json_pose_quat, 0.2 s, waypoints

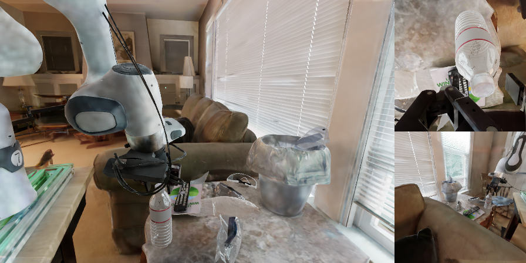R 359 27 182, 15 32 -94, -90 43 0, 61. Camera 326 -478 483, 26 93 -25, 96 -27 2
{"arm": {"position": [0.359, 0.027, 0.182], "rotation": [0.150, -0.525, 0.832, 0.097], "gripper": 0.061}}

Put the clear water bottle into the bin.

{"arm": {"position": [0.360, 0.027, 0.184], "rotation": [0.146, -0.526, 0.833, 0.093], "gripper": 0.020}}
